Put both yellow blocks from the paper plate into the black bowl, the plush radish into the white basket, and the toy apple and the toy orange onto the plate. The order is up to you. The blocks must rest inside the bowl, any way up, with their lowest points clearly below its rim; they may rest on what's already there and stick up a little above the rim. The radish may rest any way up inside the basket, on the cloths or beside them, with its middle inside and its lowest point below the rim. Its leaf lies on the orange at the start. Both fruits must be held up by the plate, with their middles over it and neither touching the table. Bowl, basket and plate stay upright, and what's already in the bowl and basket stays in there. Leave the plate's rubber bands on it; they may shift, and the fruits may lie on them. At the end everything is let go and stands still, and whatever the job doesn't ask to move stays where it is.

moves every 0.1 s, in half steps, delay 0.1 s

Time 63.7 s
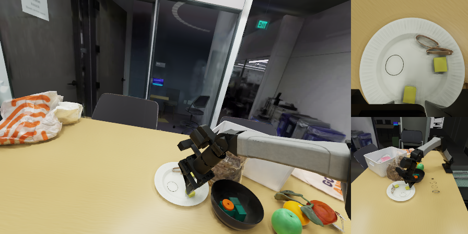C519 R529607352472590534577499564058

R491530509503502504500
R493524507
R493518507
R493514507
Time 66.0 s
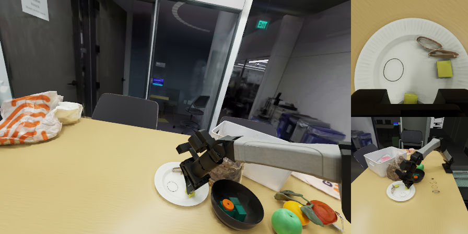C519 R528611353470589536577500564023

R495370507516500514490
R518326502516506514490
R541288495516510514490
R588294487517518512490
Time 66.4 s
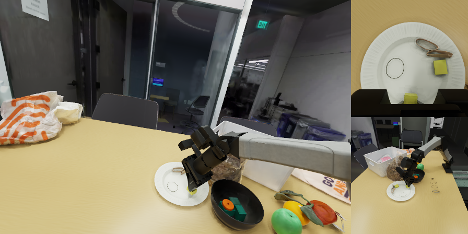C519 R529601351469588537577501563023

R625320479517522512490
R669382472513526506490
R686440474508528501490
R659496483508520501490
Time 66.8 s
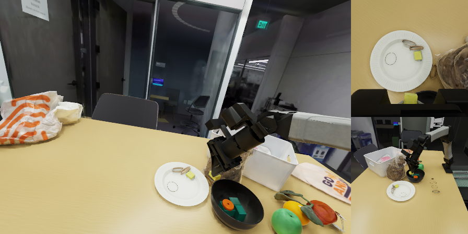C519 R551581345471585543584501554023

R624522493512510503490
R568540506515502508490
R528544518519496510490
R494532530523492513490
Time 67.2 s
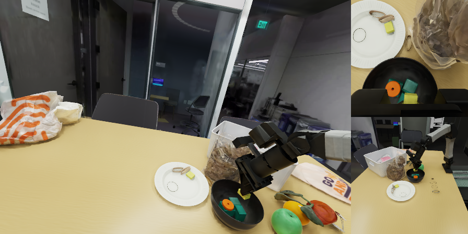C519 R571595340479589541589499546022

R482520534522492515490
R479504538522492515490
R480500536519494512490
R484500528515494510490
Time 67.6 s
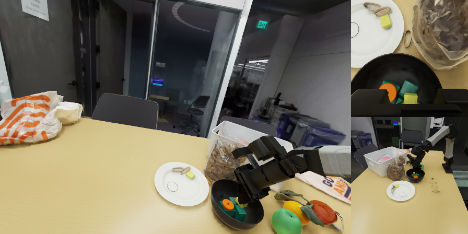C519 R570601341476586546588500548022

R489500523511494507490
R492500517507494505490
R495502509506494503490
R497502508504496502490
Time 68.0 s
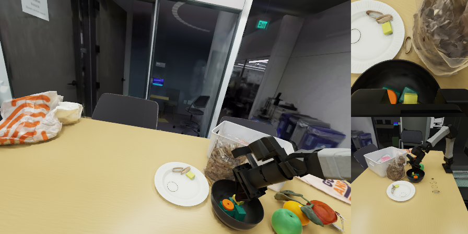C519 R568601343474583549588500548022

R499502506
hold
hold
hold
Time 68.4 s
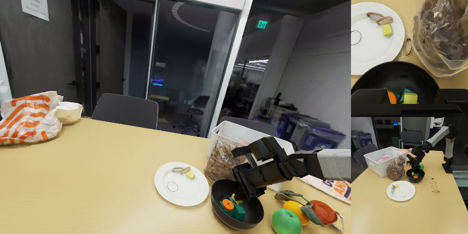C519 R568601344473582550588499548022

hold
hold
hold
hold
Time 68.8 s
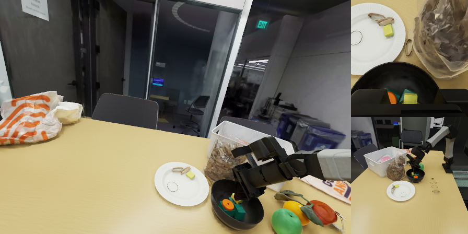C519 R568601344472582550587500549022

R502500498498500498518
R502502498498500498518
R502500498498500498518
hold
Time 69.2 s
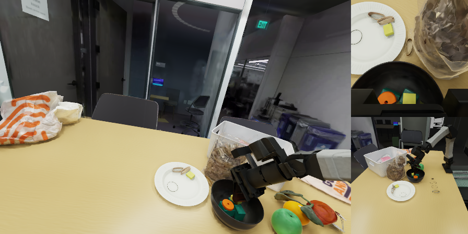C519 R568602344472583549587500550042

R500492500
R500492500
R500492500
R500490502
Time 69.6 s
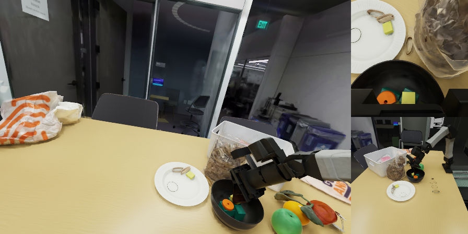C519 R568603343473583548587500550040

R500468502
R498446504
R495406509
R490370515507500505500
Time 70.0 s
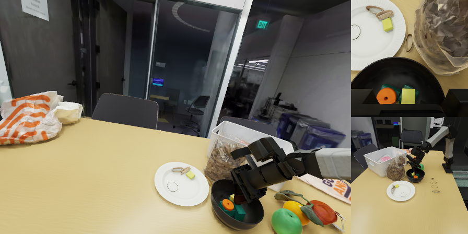C519 R569600343474585546587500550040

R468370530510500503500
R451388538510498501500
R423438557513496495510
R399498570512492487510
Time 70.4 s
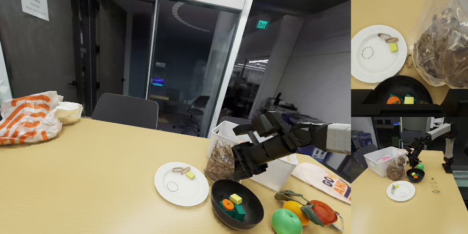C519 R561578352469579553586499551043

R392548573511490479506
R398562576515490474500
R419546573523490477500
R431526572531490480500
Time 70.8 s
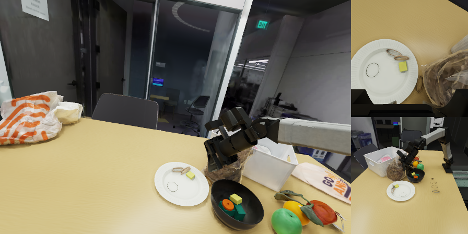C519 R543589363473580554581489558050

R448512560532492486500
R453504559531492492500
R466496546525496497500
R473488537520498500500
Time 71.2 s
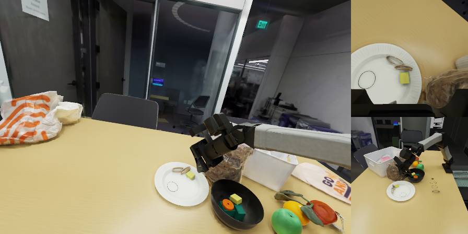C519 R538594368476577559576478561050

R480484528516500502500
R481484524514502504500
R479484522514502504500
R481486520514502504500
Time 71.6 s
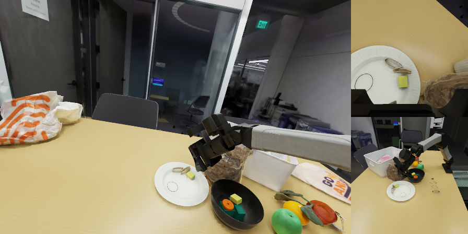C519 R537593370476576561576476560050

R482492516510500503500
R489496509506500503500
R493500505
hold
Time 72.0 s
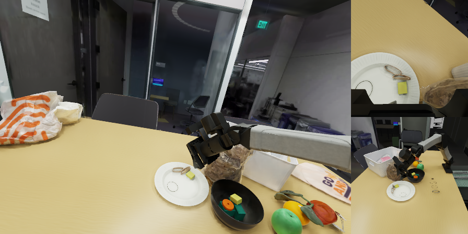C519 R535591372475572564577475559050

hold
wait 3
R490512513497500506500
R478522528496500514500
R474550533494500513500
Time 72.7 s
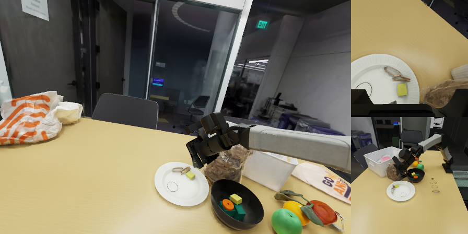C519 R533592374474571565577474558050

R470574529492498513500
R484582518491500509500
R493578511491502507500
R497554506493502507500
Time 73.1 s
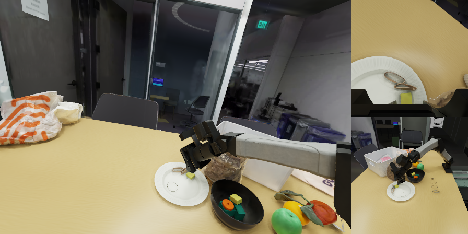C519 R530605377474573563577476560050

R496538503495502507500
R500532500493502507500
R502534496491502505500
R505534495491502505500
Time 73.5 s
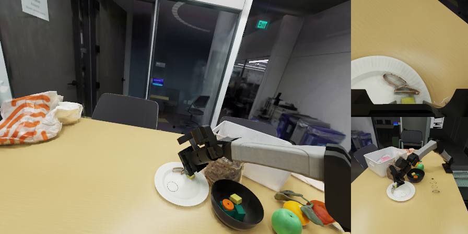C519 R529607378473572564577477560050

R505528493491502505500
R505520495491502505500
R507520493491502505500
R507520493491502505500
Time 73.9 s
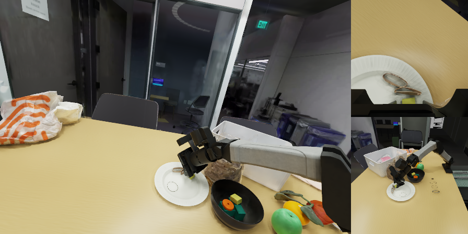C519 R529608378473572564577477560050

R507520493491502505500
R507520493492502503500
R507518493494502501500
R503510494
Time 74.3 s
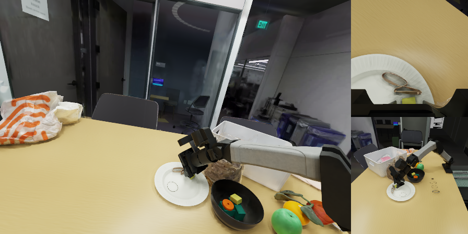C519 R530610378472573562578480559050

R501508494
hold
hold
hold
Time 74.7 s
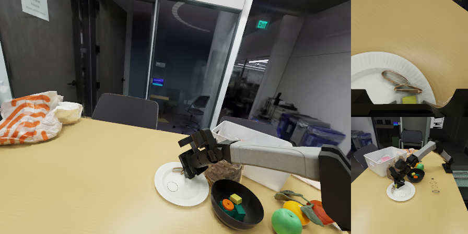C519 R530611377472574561578481559050

hold
R500498498500500500460
R500498498500500500460
R500498500500500500464
R500496500500500500477
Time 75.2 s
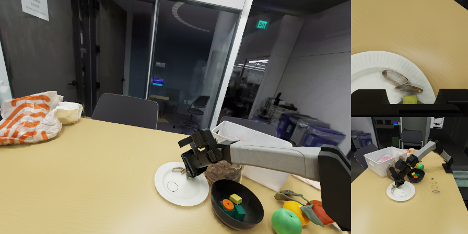C519 R530611377472574561578481559024

R500496500500500500477
R500496500502500500477
hold
hold
hold
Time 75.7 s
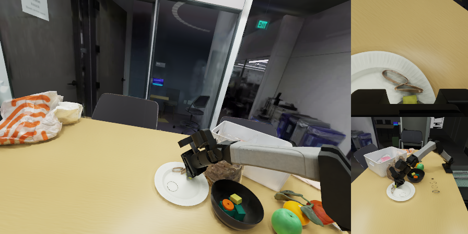C519 R530611377472574561578481559024

hold
hold
hold
hold
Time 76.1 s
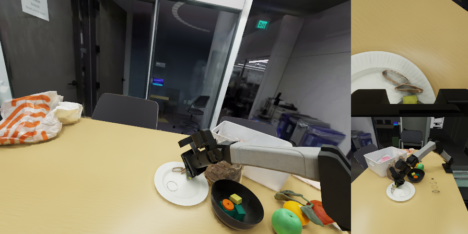C519 R530611377471573562578481559024

hold
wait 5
R500476500502498502490
R498454502507498505490
R498416504509500507490
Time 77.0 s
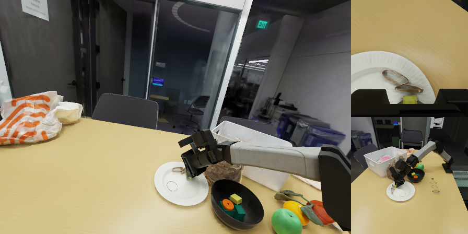C519 R530611377472574561578481559024

R493376509515502510490
R504338500513506510490
R516310488513512510490
R548320455511520507490
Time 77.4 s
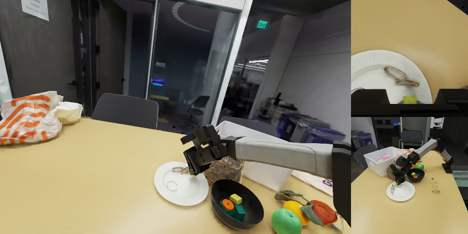C519 R532601374472574561579481559024

R579350427507528505490
R605406400502534500490
R612456389497538496490
R612488389495536495490
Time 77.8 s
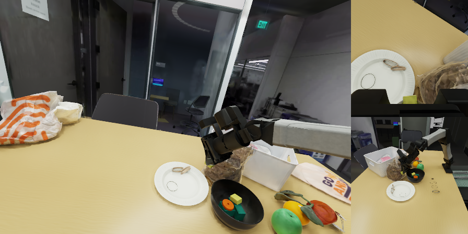C519 R547583360480574564586481548024

R610496393495536495490
R598498405500528500490
R586498420506522503490
R556518450509514505490
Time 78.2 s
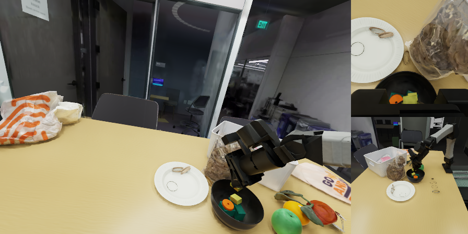C519 R566588339492580560590480539024

R526536481513510508490
R498540514517508510490
R484534528519506512490
R475514539520506515490
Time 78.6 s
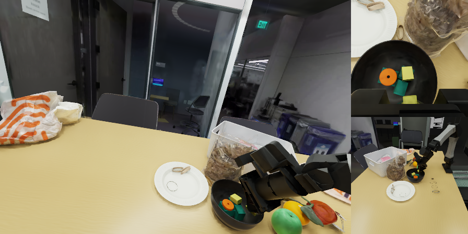C519 R573598331496582557590478538024

R471506543520506515490
R475502539517506510490
R480506534513504508490
R482504530511504505490
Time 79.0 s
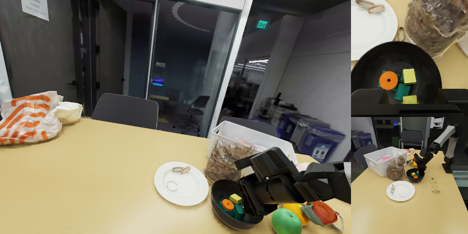C519 R572600333493579561591480536024

R485502526509504505490
R487498527510504503490
R487496525510504503490
R487498525508504503490
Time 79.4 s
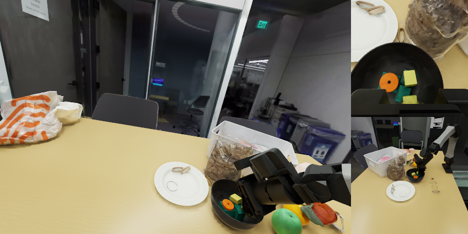C519 R571601333492578562591481536023

R487498523508504503490
R489496521508504503490
R490490517506504503490
R493492511
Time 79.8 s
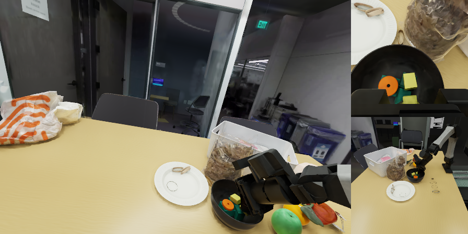C519 R571601335493577563592480534023

R493490509
R493492507
R493492505
R496494502
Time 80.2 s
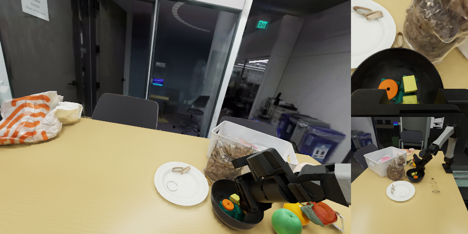C519 R570601336493576564592480533023

hold
hold
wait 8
R502502498500500500517
R502502498500500500517
